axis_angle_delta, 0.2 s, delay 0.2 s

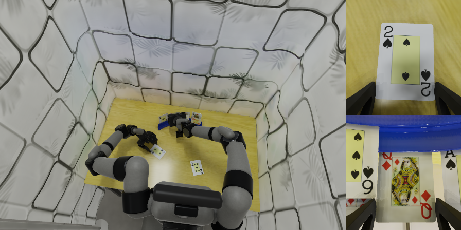R 547 71 103, 73 23 -65, -31 95 0, 62. L 354 187 14, -33 -55 -77, -87 49 1, 62. Camera -83 43 1210, 49 3 -87, 11 -99 3

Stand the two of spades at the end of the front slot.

right position: 0.0 0.0 0.1; gripper: 7.7
left position: -0.4 0.1 -0.2; rotation: 0.52 0.84 -0.16 0.6; gripper: 7.5
